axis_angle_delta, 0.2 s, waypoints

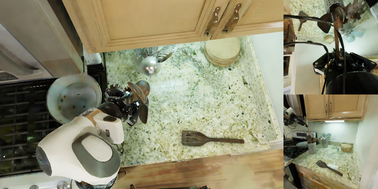R 482 127 409, 57 -57 -59, 77 62 15, 24. Camera 263 112 1104, 31 -1 -95, -5 -100 -1

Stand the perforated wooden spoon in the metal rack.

position: 0.1 1.3 -1.2; rotation: -0.34 0.22 0.91 11.8; gripper: 0.0
